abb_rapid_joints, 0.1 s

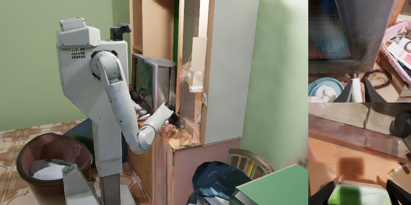R joints -10 -30 42 109 -68 -47 -49, 520 -56 60, 58 17 -80, 26 -97 -2, 70. L joints -36 45 -10 -138 51 26 -43, 369 256 151, 81 2 -58, 1 -100 -1, 15. Camera -298 -1634 888, 34 87 -34, 93 -36 0
T_ROB_R: MoveAbsJ [-10.3,-30.5,41.9,109.3,-67.6,-47.0,-49.4], vmax, fine, tool0;
T_ROB_R: g_MoveTo 69.6;
T_ROB_L: MoveAbsJ [-35.9,45.2,-9.5,-137.9,50.5,26.4,-42.6], vmax, fine, tool0;
T_ROB_L: g_MoveTo 15.1;

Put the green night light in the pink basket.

T_ROB_R: MoveAbsJ [-10.3,-30.5,41.8,109.6,-67.7,-47.2,-49.6], vmax, fine, tool0;
T_ROB_R: g_MoveTo 63.4;
T_ROB_L: g_MoveTo 16.4;
